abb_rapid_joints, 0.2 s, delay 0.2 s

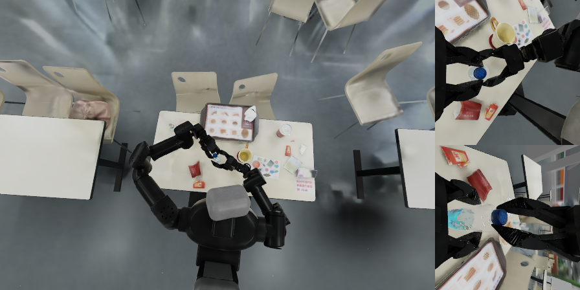R joints 4 -21 32 -121 3 34 38, 343 84 127, 31 83 -47, 94 -35 0, 61. L joints -72 50 -83 -105 16 6 -79, 341 77 203, -39 -38 -84, -70 72 0, 30. Camera 177 41 1452, 18 2 -98, 12 -99 0
T_ROB_R: MoveAbsJ [4.0,-21.0,32.0,-121.0,3.3,34.2,38.3], vmax, fine, tool0;
T_ROB_R: g_MoveTo 61.4;
T_ROB_L: MoveAbsJ [-71.6,49.8,-82.8,-104.9,16.1,5.9,-79.4], vmax, fine, tool0;
T_ROB_L: g_MoveTo 30.2;

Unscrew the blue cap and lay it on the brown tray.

T_ROB_R: g_MoveTo 21.6;
T_ROB_L: MoveAbsJ [-70.9,53.3,-82.2,-110.7,17.9,14.6,-74.3], vmax, fine, tool0;
T_ROB_L: g_MoveTo 0.0;
